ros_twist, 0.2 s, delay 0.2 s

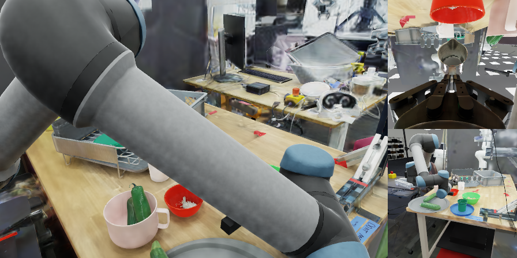R 520 -116 173, -2 99 10, -100 -3 4, 5. Camera 180 -547 521, 55 72 -42, 77 -63 -5

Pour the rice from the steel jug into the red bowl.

twist: {linear: {x: 0.040, y: 0.043, z: -0.002}, angular: {x: -0.43, y: 0.19, z: -0.42}}
gripper: {position: 0.000}
